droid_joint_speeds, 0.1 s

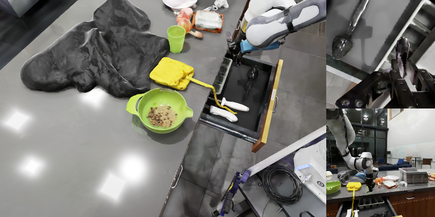R joints 3 3 -1 -138 -3 147 26, 515 13 75, 9 -4 -99, 36 93 0, 16. Camera 55 621 763, 46 -23 -86, -46 -89 -1

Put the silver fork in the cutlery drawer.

[0.05, 0.17, 0.00, -0.27, -0.28, 0.35, 1.33, 1.00]
